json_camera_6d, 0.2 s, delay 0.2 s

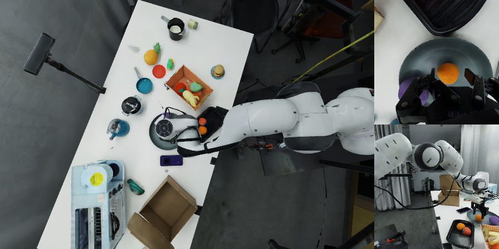R -79 49 836, 2 10 99, 2 99 -10, 74. Camera 886, 0 -10 -99
{"arm": {"position": [-0.079, 0.049, 0.836], "rotation": [1.000, -0.021, -0.020, 0.019, 0.994, -0.103], "gripper": 0.074}}

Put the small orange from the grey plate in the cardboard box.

{"arm": {"position": [-0.089, 0.050, 0.855], "rotation": [1.000, -0.021, 0.000, 0.021, 0.995, -0.101], "gripper": 0.074}}
